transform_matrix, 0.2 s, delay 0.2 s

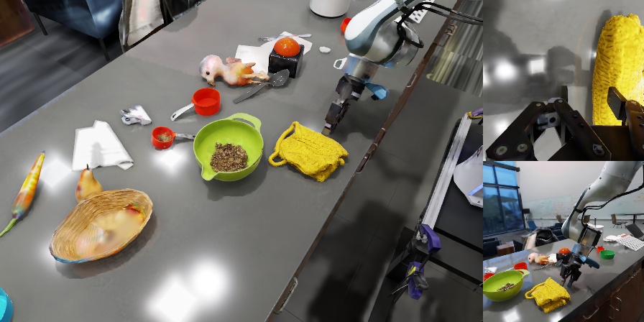R 434 140 26, 3 58 -82, 4 82 58, 52. Camera 292 832 743, 33 -51 -80, -84 -55 0
matrix: -0.999 0.043 0.031 0.434 0.053 0.815 0.577 0.140 0.000 0.578 -0.816 0.026; gripper: 0.052

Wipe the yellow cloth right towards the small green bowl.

matrix: -0.999 0.042 0.028 0.435 0.050 0.816 0.576 0.152 0.001 0.576 -0.817 0.026; gripper: 0.053
